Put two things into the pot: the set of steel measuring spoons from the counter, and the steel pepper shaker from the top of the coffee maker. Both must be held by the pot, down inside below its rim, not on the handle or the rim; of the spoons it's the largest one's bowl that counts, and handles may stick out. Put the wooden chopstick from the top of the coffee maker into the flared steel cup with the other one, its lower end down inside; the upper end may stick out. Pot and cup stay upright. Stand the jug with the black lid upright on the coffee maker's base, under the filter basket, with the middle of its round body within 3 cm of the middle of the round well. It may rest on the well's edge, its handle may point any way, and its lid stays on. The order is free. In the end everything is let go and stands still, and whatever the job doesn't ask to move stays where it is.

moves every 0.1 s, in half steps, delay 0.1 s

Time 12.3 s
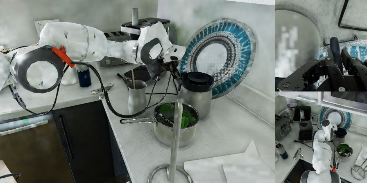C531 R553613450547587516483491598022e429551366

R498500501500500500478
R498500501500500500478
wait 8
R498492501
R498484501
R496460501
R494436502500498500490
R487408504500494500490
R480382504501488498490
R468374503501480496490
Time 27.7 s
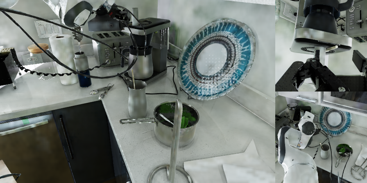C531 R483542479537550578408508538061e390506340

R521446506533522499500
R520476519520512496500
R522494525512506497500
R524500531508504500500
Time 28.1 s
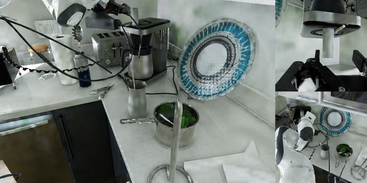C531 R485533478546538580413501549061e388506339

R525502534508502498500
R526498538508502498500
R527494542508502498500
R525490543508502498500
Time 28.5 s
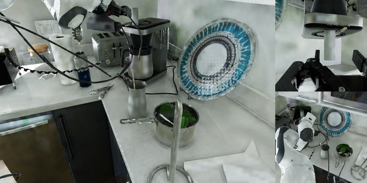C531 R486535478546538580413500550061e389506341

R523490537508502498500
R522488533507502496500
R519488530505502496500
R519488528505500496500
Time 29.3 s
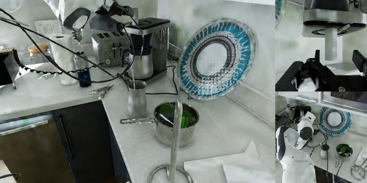C531 R489535482547536581414499551061e392508344

R502492506
R498494501
R497498497
R496500495
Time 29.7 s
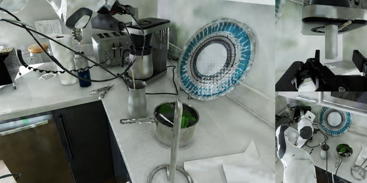C531 R490534484547534581414499551061e394509345

R498502494
R498502492
R500502492
R498502494
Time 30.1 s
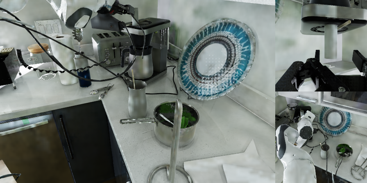C531 R490534484547534581414500550061e394509345

R498502494
R496502495
R496502495
R496502495
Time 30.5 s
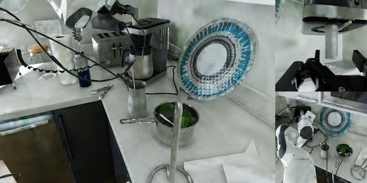C531 R490534484547534581414499550061e394509345

R496502495
R496502495
R496502495
R497502497
R497500497
hold
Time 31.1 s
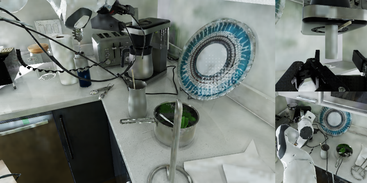C531 R490534484547534581414500550061e394509345

hold
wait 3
R514508521
R526514540
R536520558
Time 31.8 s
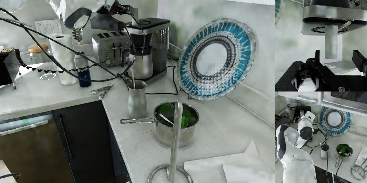C531 R490534483547535581414500551061e394509345

R540524572
R539522576
R532514566
R528508560
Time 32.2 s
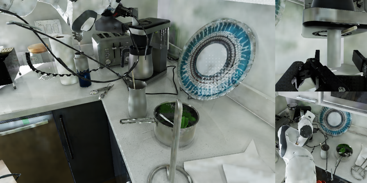C531 R493538488548535580414501551061e397512349

R525504555
R524502551
R520504548
R519504544
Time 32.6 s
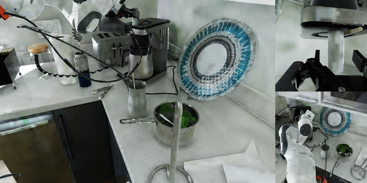C531 R496539492548535581414500551061e399515353

R517504543
R517506543
R517506543
R513506538500500500488
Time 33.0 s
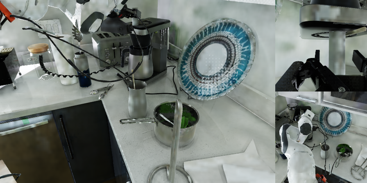C531 R497539494548535581414500551061e400516355

R512504534500500500488
R507502531502498499491
R507500529
R506500527
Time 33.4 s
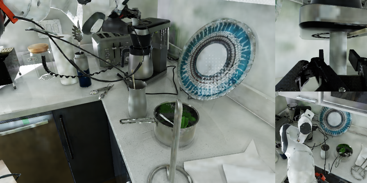C531 R498540496548535580414501551050e401518357

R505500526
R507500523
R505498517
R503496510
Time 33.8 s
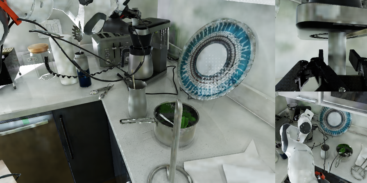C531 R499541498548535581414501550050e402519358

R501494504
R499496498
R499498496
R499500496499500502460
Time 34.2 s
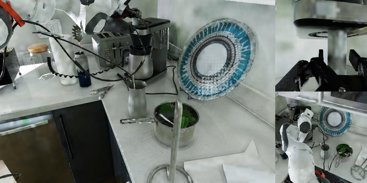C531 R499540500547534581414500550050e403520359

R497502497498500501460
R497500497498500501460
R498500494498502501462
R498500494500502500468
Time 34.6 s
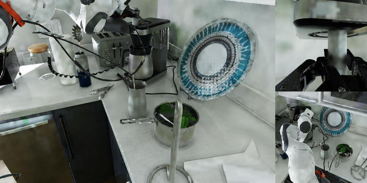C531 R499540500547534581413500550032e403520359

R498500494500502500468
R497500497500500500468
R497500497
R497500497
R497500497
R497500497
R497500497
R497500497
R497500497
R497500497
R497500497
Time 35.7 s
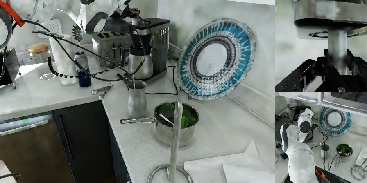C531 R499540499547534581414500550032e403520359

hold
hold
hold
hold
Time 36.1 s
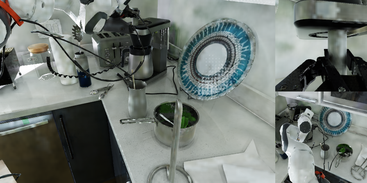C531 R499540499547534581414499551032e402519359

hold
R498476486498500499490
R496452472
R505448446490500503490
R515456425486500508490
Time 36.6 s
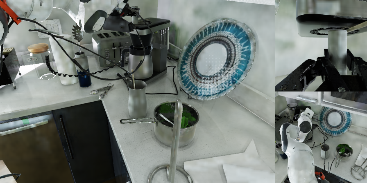C531 R499537497548534581414500551032e401518358

R525470407481500512490
R523484422484500511490
R525498422483502511490
R525508422480502510490
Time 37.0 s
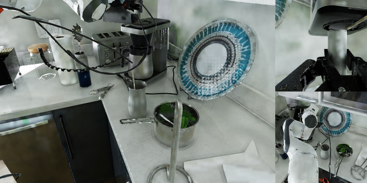C531 R502531486546542578414500550032e399513351

R529512414476502511490
R525508430480502510490
R526514426479502508490
R527522423478502509490
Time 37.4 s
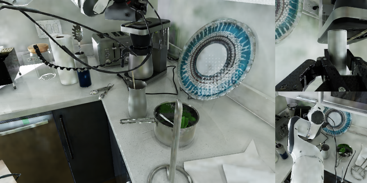C531 R506532475544551574414501550032e397510346

R529532416476502509490
R526528432479502506490
R527532429479504506490
R527538428476502505490
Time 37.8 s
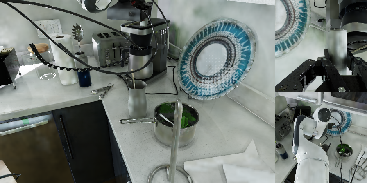C531 R510536464541560569414501551032e397509342

R529544421473502506490
R526534434478502504490
R526536432476502505490
R527542429476502503490
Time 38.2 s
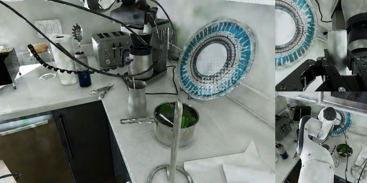C531 R513542454539568562414503551032e397508340

R529550423472502504490
R527540436478502502490
R526540434478502502490
R526544432476502505490
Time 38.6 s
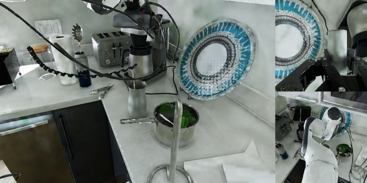C531 R517549444537575554414506551032e397508338

R529550423474502505490
R527538436478502502490
R529540435480504504490
R528544433478504504490
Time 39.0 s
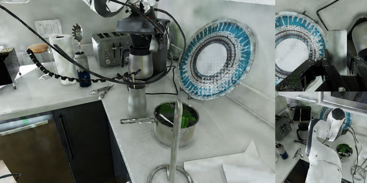C531 R519556435535582546414508551032e398508337

R532552426476504505490
R531542437480502504490
R534544438483502505490
R535550435481504506490
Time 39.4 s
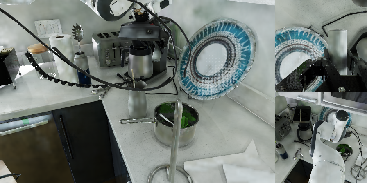C531 R521563425532586539415508551032e399508336

R539556428479504506490
R537548443483504505490
R537550443483504505490
R538552439483506507490
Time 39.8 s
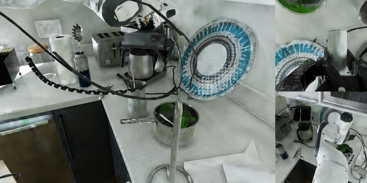C531 R524571416528590533415508552032e400508336

R540558430482506510490
R539548443485504506490
R539550441485506506490
R538552439486506508490
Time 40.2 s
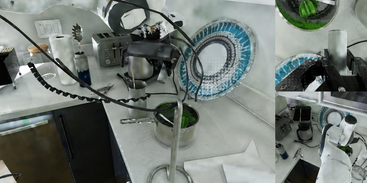C531 R526578407524593527416506554032e403509336

R538558432486506510490
R537548443488506508490
R539550441488506510490
R538550445488506510490
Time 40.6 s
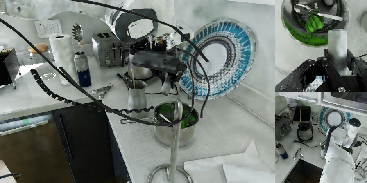C531 R529586397519596522417504556032e406511336

R537548447490506509490
R538542453490506509490
R536530466493504506490
R534522473493502504490
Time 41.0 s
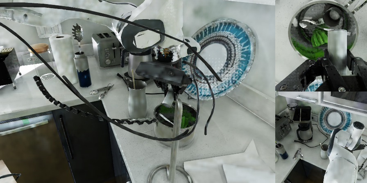C531 R530594389514597518419501558032e409512336

R534516480495502504490
R534514482495502504490
R535512483495502504490
R535512485
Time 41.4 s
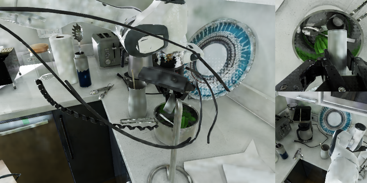C531 R531597385512598516419500559032e410513336

R534512488497502503490
R534512488
R534510488497504503490
R533506490
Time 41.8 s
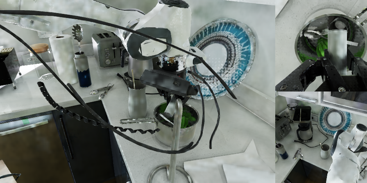C531 R531599383510598516419499559032e412514336

R530502495
R529500500
R529500500
R529500500
R529500500
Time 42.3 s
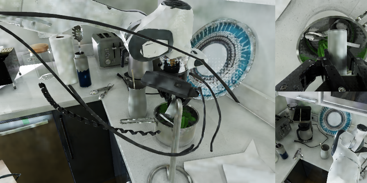C531 R532600382509598515420499560032e412514336

R528498502
R524494503
R516490504
R509488503
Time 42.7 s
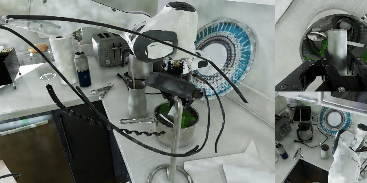C531 R535601382509599514420499560032e415516337

R502490501
R498494499
R497498497
R495502497
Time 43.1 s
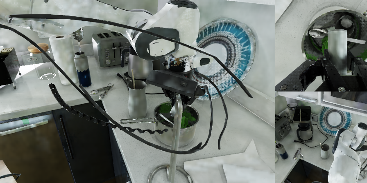C531 R536599383510598514420499560032e415517338

R495502497
R495502497
R495502497
R495502497
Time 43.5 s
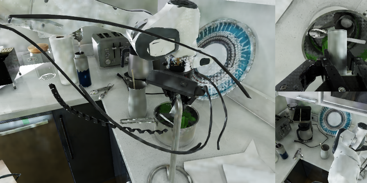C531 R536600383510598514420499560032e415517338

R495502497
R495502497
R495500497
R496500499
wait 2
R498496501
R498496501
R497522503494498502490
R495550506491498505490
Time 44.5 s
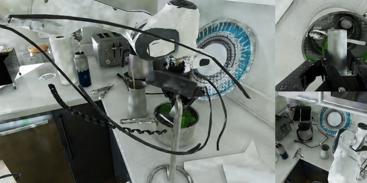C531 R536600382509599514420499560032e416517338

R496576507488500508490
R503590510486500510490
R509578510490500507490
R515570508492500507490
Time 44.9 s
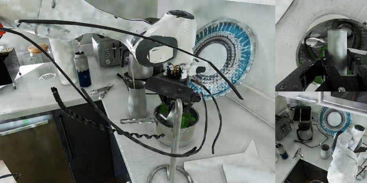C531 R533609382505600508420499560032e417518339

R519556507493500504490
R523546508494500502490
R526538509494500502490
R526534509
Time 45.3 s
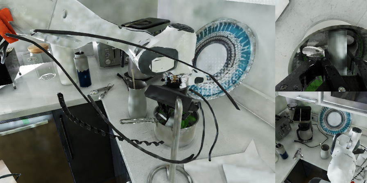C531 R532617382502600505420499560032e420521341

R526530511
R524528512
R524526512
R526528511
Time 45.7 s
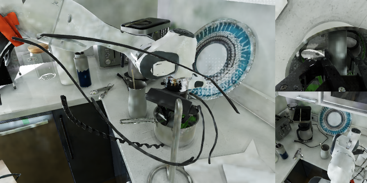C531 R532620382501600503420498560032e421522342

R526528511
R526522511
R526518511
R526512511499500496514
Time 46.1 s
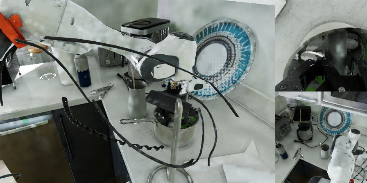C531 R532623381500600503420498560032e422523343

R524510512499500496510
R524510512499500496510
R522510510499500496505
R517510508
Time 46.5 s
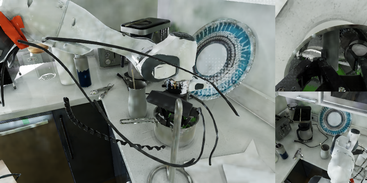C531 R533623382501600503420499560043e422524343

R510508505
R504506505
hold
hold
